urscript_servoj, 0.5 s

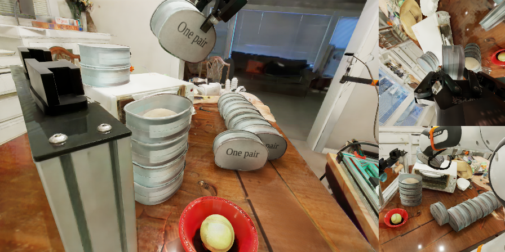R joints 14 -13 -7 -131 -2 154 -52, 613 69 400, 56 6 -83, -72 52 -45, 56. Camera 443 549 363, 29 -85 -44, -92 -37 10
servoj([0.2366, -0.2243, -0.1213, -2.2798, -0.0413, 2.6806, -0.9056])
rq_move(93)

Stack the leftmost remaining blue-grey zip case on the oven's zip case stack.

servoj([0.2678, 0.0232, -0.1697, -2.0688, 0.0878, 2.9077, -1.2309])
rq_move(208)
